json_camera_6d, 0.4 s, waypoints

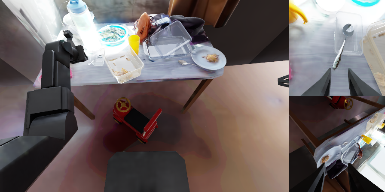R 547 -58 462, -65 1 76, -74 -26 -63, 38. L -326 -203 630, 8 -10 99, 98 -18 -9, 27. Base. Camera 558, 1 -50 -86
{"right": {"position": [0.547, -0.058, 0.462], "rotation": [-0.192, 0.967, -0.170, -0.736, -0.256, -0.626], "gripper": 0.038}, "left": {"position": [-0.326, -0.203, 0.630], "rotation": [-0.183, -0.979, -0.084, 0.980, -0.175, -0.093], "gripper": 0.027}, "base": [0.000, 0.000, 0.000]}

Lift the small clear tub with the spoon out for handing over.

{"right": {"position": [0.547, -0.058, 0.462], "rotation": [-0.193, 0.966, -0.172, -0.735, -0.258, -0.627], "gripper": 0.038}, "left": {"position": [-0.326, -0.203, 0.630], "rotation": [-0.182, -0.980, -0.083, 0.980, -0.174, -0.092], "gripper": 0.027}, "base": [0.020, 0.003, -0.002]}
